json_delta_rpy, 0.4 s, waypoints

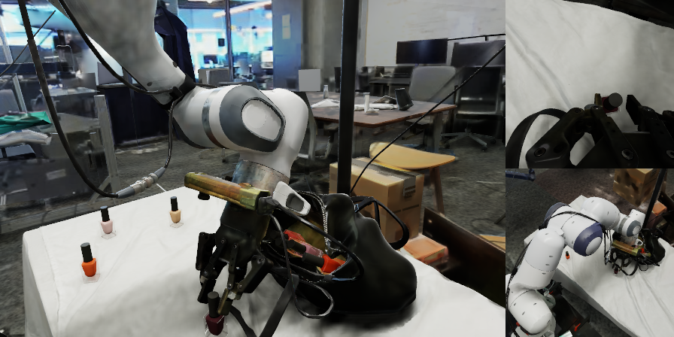R 505 -63 65, -56 -16 -81, -29 96 1, 38. Camera 319 -477 421, 51 80 -31, 84 -55 -4

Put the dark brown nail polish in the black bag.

{"arm": {"position": {"x": -4.2, "y": -1.3, "z": 1.8}, "rotation": {"roll": -0.1, "pitch": -1.4, "yaw": 0.2}}}
